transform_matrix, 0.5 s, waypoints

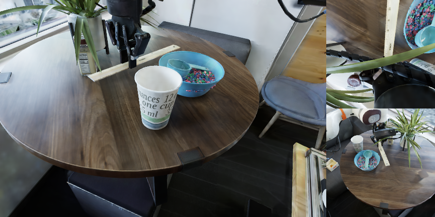R 716 164 64, -1 -1 -100, -98 20 1, 30. Camera 431 498 294, 33 -67 -67, -85 -51 9
matrix: -0.201 -0.979 -0.013 0.716 -0.980 0.201 -0.005 0.164 0.008 0.012 -1.000 0.064; gripper: 0.030

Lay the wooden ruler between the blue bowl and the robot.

matrix: -0.116 -0.993 0.001 0.658 -0.993 0.116 -0.005 0.122 0.005 -0.002 -1.000 0.144; gripper: 0.000
